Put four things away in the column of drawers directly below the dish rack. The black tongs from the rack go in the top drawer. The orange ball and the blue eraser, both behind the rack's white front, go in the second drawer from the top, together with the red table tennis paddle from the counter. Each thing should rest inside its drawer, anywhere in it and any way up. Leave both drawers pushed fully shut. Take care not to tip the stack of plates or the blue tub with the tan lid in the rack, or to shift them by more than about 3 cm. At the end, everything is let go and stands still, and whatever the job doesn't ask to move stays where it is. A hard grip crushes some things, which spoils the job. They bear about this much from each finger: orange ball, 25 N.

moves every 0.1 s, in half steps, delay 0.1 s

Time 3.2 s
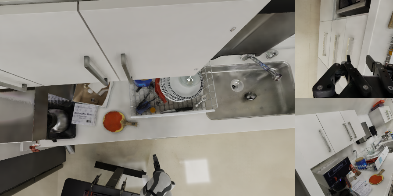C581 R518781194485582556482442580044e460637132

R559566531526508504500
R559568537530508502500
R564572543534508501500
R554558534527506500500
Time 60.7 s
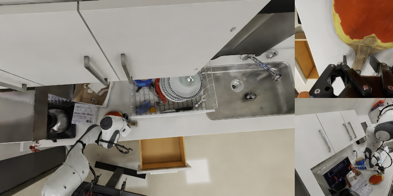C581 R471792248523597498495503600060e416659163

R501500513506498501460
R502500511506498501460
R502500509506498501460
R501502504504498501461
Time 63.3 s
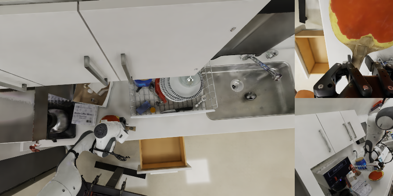C581 R469776242523597502493500600039e414646153

hold
R502504502
R502504502
R501504504
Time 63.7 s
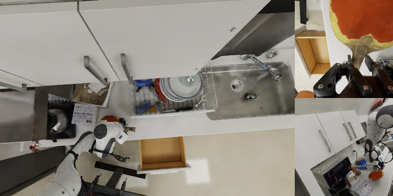C581 R469775242522598501494500600039e414645152

R501504504
R501504504
R503504505
R503504505
R503504505
R503504505
R503502505
R503502505
R503500507
R501500506
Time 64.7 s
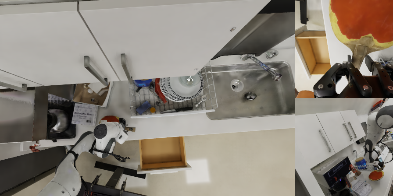C581 R469776241522597501494500600039e414645152

R501500504
hold
hold
hold
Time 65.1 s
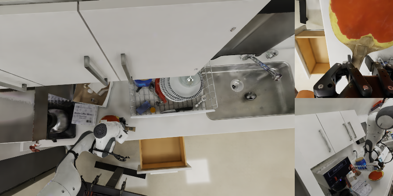C581 R469776242523597501494500600039e414646152

hold
R523500478500506500490
R544500458500510500490
R563502438500516502490
R570502425500518502490
R568502423502518502490
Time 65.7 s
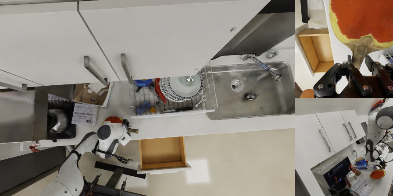C581 R476776238524597499499502600039e415646153

R541498441503512503490
R535494442505512505490
R536492440507512506490
R546492430507516506490
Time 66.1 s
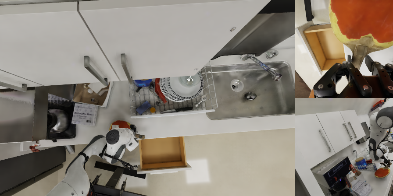C581 R486777229525597495507503600039e418645152

R535492442507512506490
R536492440507512506490
R538494439509512506490
R545494432509514506490
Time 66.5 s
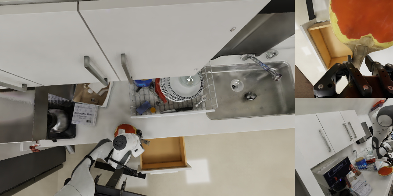C581 R495777221525597493515503599039e421643151

R535494444507512506490
R537494441507510506490
R539492441507510506490
R545494432507512506490
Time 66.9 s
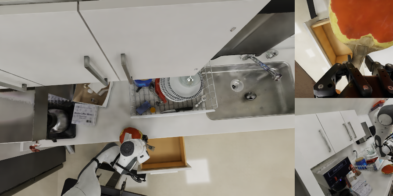C581 R503778212524597492523503597039e425642151

R534494446507508506490
R537494445507508506490
R539494443507510506490
R547494435507512506490
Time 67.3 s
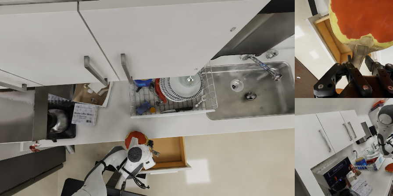C581 R512778204524597490530503595039e428642150

R536494446509508504490e537476471
R539494445509508504490e539476472
R539494443509508504490
R544494438507510506490
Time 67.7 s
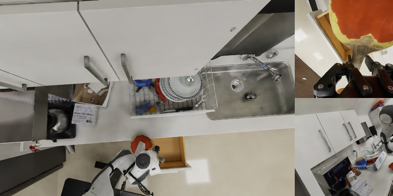C581 R521778196523597488537502593039e433642150

R531494451507506506490
R533498452507508504490
R537504451509508504490
R545508444509510504490
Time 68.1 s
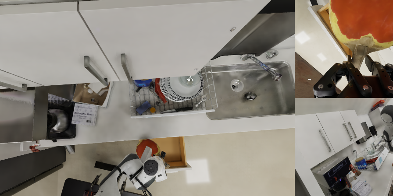C581 R529778187522597487544503590039e438641149

R535508454507508504490
R531530460505506503490
R525552469506504501490
R529574471506504501490
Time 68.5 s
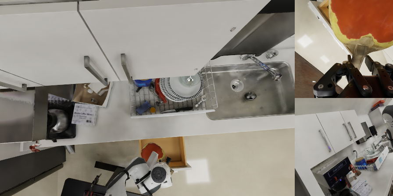C581 R535780179519597486550502587039e443642148

R525562479
R521572488
R514578501
R509592506
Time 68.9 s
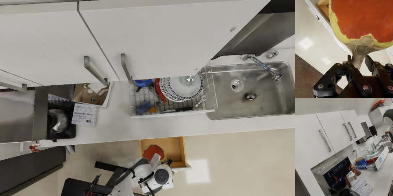C581 R538789175518597486552502585039e448647151

R507576506
R510580502
R509582504
R509592504
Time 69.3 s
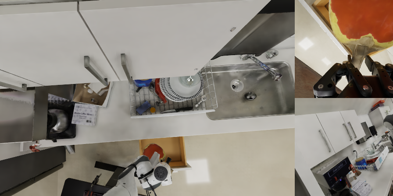C581 R538801175518597486552502585039e453655156

R509574504
R510578502
R511582505
R509590506
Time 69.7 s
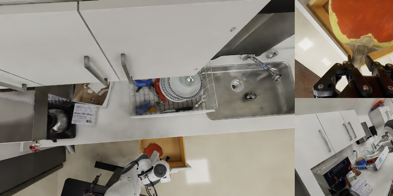C581 R538813175518597486552502585039e458663159

R509574504
R511578505
R511582506
R510592508
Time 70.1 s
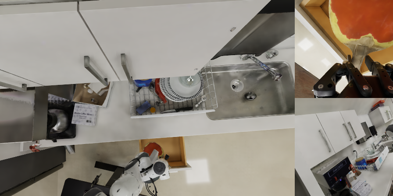C581 R538825175518598486552503585039e462672161

R510574508
R510578508
R510584510
R509592514505498497490
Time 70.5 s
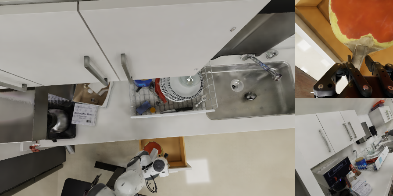C581 R538837176517598486551503586039e465682163

R510576512505500495490
R510580512505500495490
R509584516503502495490
R508594520505502497490
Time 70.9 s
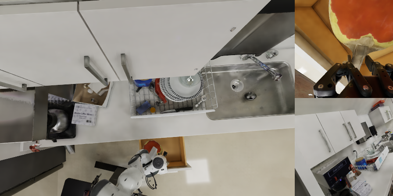C581 R538848177518598487550503586039e467693164

R509576516e511576494
R509582516
R511586517
R510594521
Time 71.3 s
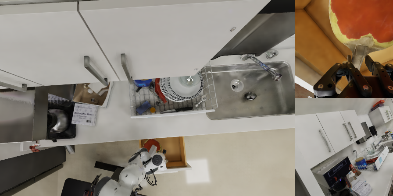C581 R537860179518598487551502586039e467704164

R507578516
R505580515
R507574516
R509570516
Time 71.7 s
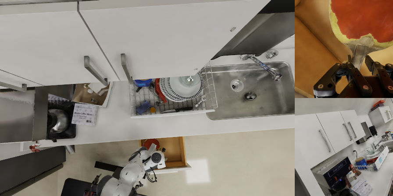C581 R537871181518598488551501586039e467716162

R512562513
R513550507
R513542505
R511534505
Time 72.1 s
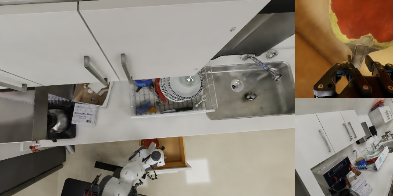C581 R537879183518598488551501586039e466725160

R511530505e513532478
R512526503e515528479
R510524500
R508524502
